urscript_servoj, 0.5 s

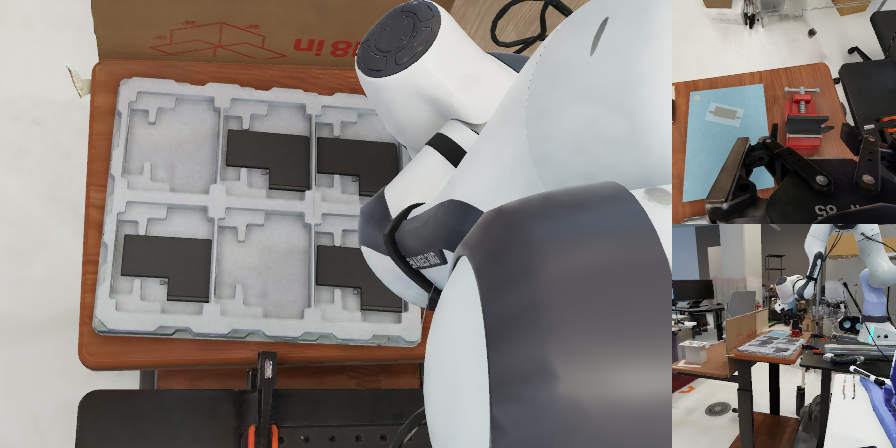R joints 20 21 -26 -136 -46 139 -44, 452 -157 85, -13 -59 -80, -98 19 2, 79. Camera 148 200 851, 38 -19 -91, -9 -98 16
servoj([0.3507, 0.3624, -0.4510, -2.3733, -0.8053, 2.4318, -0.7716])
rq_move(24)

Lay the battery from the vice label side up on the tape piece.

servoj([0.5321, 0.6028, -0.4643, -2.2114, -0.8920, 2.1304, -0.5247])
rq_move(25)
